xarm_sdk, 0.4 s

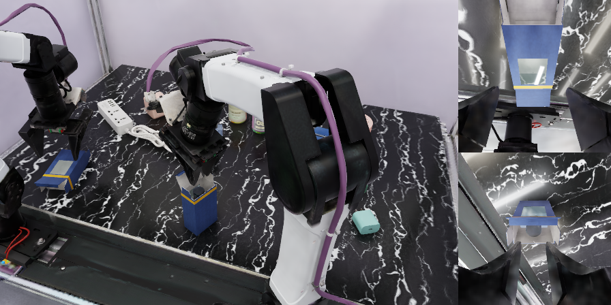R 189 -44 148, 12 36 -92, 94 -33 -1, 32. L 191 328 82, 6 2 -100, 29 -96 0, 86. Camera -305 -324 651, 72 31 -63, 40 -92 0
right.set_servo_cartesian([189.1, -44.1, 147.8, -179.6, -22.6, 70.4])
right.set_gripper_position(311)
left.set_servo_cartesian([190.9, 327.8, 81.8, -180.0, -3.3, 16.8])
left.set_gripper_position(844)

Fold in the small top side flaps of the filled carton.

right.set_servo_cartesian([190.2, -42.9, 149.9, -179.8, -22.9, 70.5])
right.set_gripper_position(341)
left.set_servo_cartesian([190.9, 327.7, 81.7, -180.0, -3.3, 16.9])
left.set_gripper_position(850)
